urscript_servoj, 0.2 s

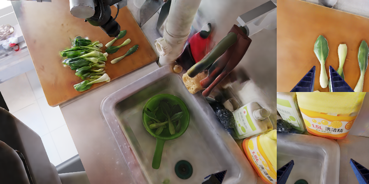R joints -10 -8 -6 -138 -15 87 -93, 437 -217 252, 80 13 -59, 17 -99 1, 103. L joints -21 85 -29 -98 71 58 54, 390 459 155, 33 7 -94, 23 -97 1, 28. Camera 227 -32 854, 17 30 -94, 87 -49 0
servoj([-0.1809, -0.1469, -0.1024, -2.4131, -0.2559, 1.5179, -1.6235]) # right
rq_move(0) # right
servoj([-0.3709, 1.4817, -0.5008, -1.7083, 1.2399, 1.0112, 0.9364]) # left
rq_move(187) # left

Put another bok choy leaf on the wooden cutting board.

servoj([-0.3703, 1.5081, -0.4858, -1.7258, 1.2628, 1.0228, 0.9338]) # left
rq_move(186) # left
